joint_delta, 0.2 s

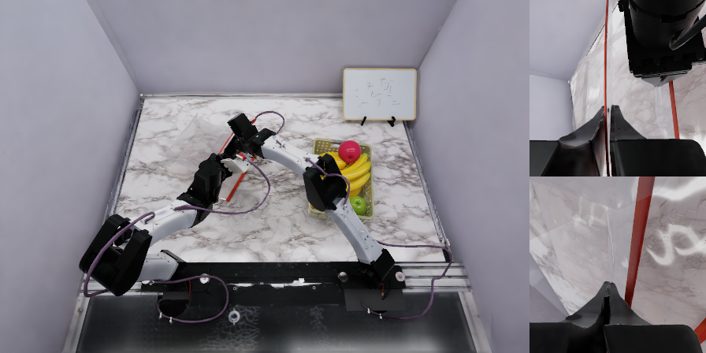R joints 44 148 129 -31 -5 72, 429 171 44, 40 50 -77, -32 -71 -63, 0. L joints -32 74 28 31 -21 46, 359 189 149, 96 -15 -25, -29 -57 -76, 2. Camera -163 41 951, 49 -1 -87, -1 -100 1

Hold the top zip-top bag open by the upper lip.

R496477480501497498500 L500503500502491497498
